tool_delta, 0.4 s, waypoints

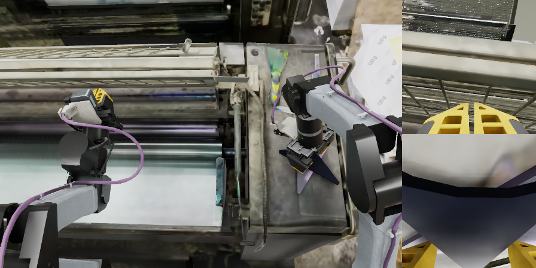R 217 838 322, 18 96 -22, 72 2 69, 56. L -290 652 426, -4 -5 100, 99 -11 3, 0. Camera 854, -7 90 43, 100 8 0

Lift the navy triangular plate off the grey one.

R502500498500500500459 L513505502491512512500
